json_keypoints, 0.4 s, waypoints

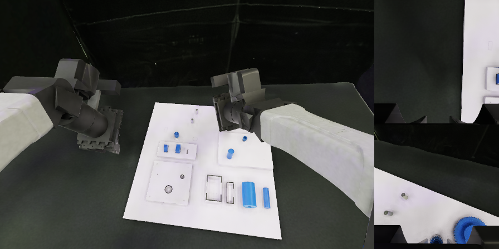R 516 -146 36, 67 14 -73, 20 -98 0, 30. L 425 179 86, 31 -5 -95, -17 -99 0, 35. Camera 182 -21 533, 57 -1 -82, -7 -100 -4
{"right": {"points": [435.5, -162.4, 122.9, 511.1, -121.7, 35.5, 521.2, -170.4, 35.7]}, "left": {"points": [387.5, 185.8, 199.9, 420.2, 152.3, 86.0, 429.4, 206.6, 86.0]}}

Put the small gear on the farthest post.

{"right": {"points": [434.8, -162.4, 123.0, 513.4, -137.0, 35.4, 517.4, -156.6, 35.5]}, "left": {"points": [386.9, 186.5, 199.2, 420.3, 152.4, 85.7, 429.7, 206.4, 85.5]}}
